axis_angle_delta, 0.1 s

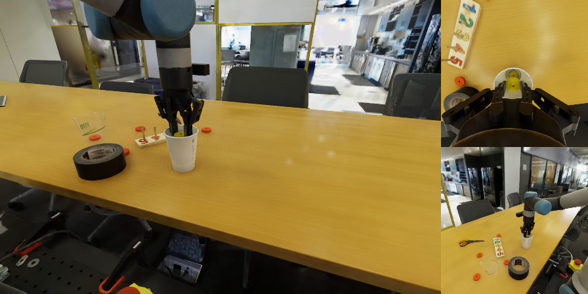R 449 -68 112, 0 0 -100, -9 -100 0, 34. Camera 0 -362 324, 83 34 -44, 38 -93 0

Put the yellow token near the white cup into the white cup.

position: 0.0 0.0 -0.2; rotation: 0.66 0.69 -0.29 0.1; gripper: 4.7
